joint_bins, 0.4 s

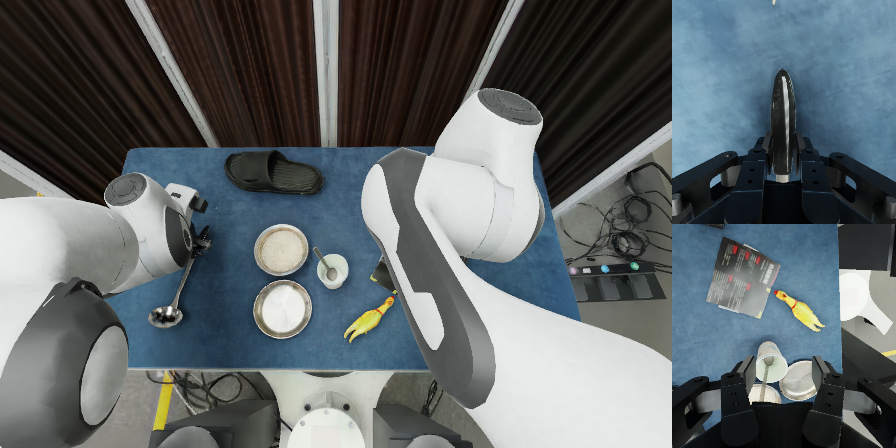R joints -14 -18 20 -140 19 113 50, 394 -157 274, -17 19 -97, -97 14 20, 50. L joints -19 21 22 -142 -24 161 -6, 464 307 29, 1 0 -100, -26 -96 -1, 18. Camera 194 -50 893, 37 1 -93, 3 -100 0

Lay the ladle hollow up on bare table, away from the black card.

127 128 129 128 127 128 128 149 125 129 130 128 127 128 129 0
